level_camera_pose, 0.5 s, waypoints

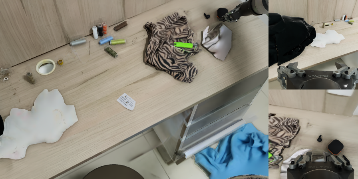R 342 900 841, -34 82 47, 78 -4 62, 32. L -398 773 23, -6 59 81, 100 -2 9, 101. Camera 977, 0 87 50, 100 0 0
R586725460466582547578496562032 L400693256494559581600498509101

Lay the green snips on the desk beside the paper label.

R566725447450585518530497595032
